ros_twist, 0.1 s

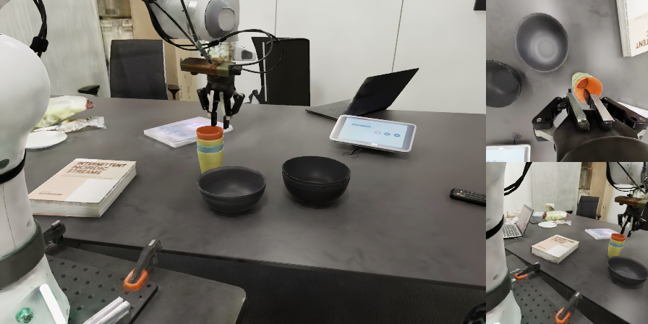R 637 -35 166, -2 4 -100, 12 99 4, 35. Camera -239 -417 459, 86 31 -40, 34 -94 0

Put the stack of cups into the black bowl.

twist: {linear: {x: 0.003, y: 0.001, z: -0.120}, angular: {x: 0.00, y: 0.00, z: 0.00}}
gripper: {position: 0.034}
